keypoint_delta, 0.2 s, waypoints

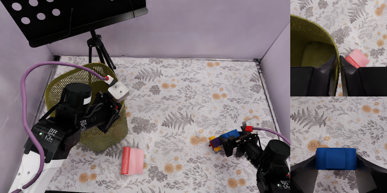R 317 734 232, -33 41 85, 93 -2 37, 63. L -96 579 256, 56 62 55, 67 4 -74, 5. Camera 873, -1 87 48, 100 1 0

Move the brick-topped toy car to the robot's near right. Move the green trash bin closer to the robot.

R502527499531516499453520473 L502513505497498506503498498
